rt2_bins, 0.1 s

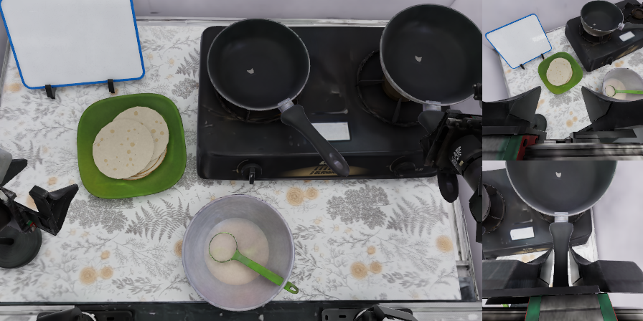R 348 -377 246, 75 -9 -65, -12 -99 0, 30. L 270 283 296, 82 -38 -43, -42 -91 1, 92. Camera 145 -3 852, 26 -3 -96, -1 -100 3

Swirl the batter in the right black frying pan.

0 128 128 128 128 128 128 255 128 128 128 128 128 128 0
